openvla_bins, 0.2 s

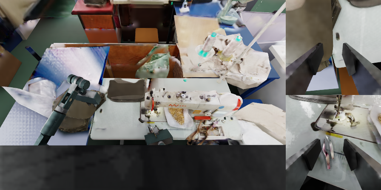R 69 229 842, -21 -30 93, 96 -24 14, 42. L -339 62 834, -2 48 87, 98 19 -9, 35. Base. Camera 886, 0 -48 -88

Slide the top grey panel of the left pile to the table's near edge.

145 121 116 124 128 132 132 128 128 128 128 128 128 112 128 128 128
